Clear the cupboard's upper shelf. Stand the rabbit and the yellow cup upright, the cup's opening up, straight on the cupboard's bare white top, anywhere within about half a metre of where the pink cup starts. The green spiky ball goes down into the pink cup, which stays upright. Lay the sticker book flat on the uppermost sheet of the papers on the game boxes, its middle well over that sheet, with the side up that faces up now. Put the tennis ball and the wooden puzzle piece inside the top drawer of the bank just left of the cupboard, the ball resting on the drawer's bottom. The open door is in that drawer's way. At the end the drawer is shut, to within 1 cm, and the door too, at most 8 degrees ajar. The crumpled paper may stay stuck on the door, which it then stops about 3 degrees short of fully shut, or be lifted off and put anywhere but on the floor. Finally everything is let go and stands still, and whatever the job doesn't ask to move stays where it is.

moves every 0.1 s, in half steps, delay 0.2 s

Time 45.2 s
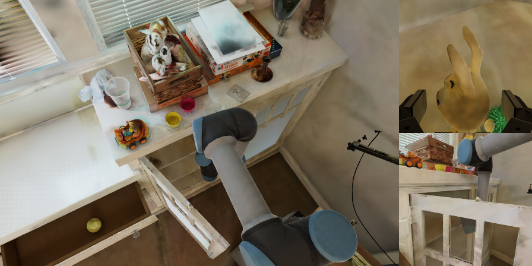C563 R524797424528542586595500469072

hold
R500500500500500500460
R500500500500500500460
R500500500500500500461
R500500500500500500477
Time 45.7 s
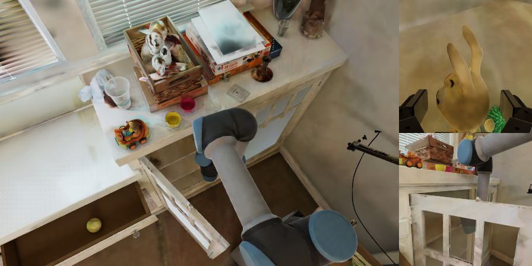C563 R524797424528542586595500469062

R500500500500500500486
R500500500500500500486
R500500500500500500486
hold
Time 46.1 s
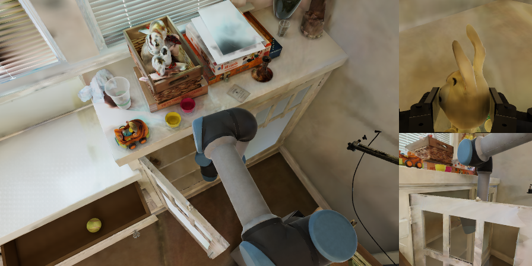C563 R524797424528542586595500469045

R497482492
R495462485
R486450458
R481448440
R489436410
R501424397
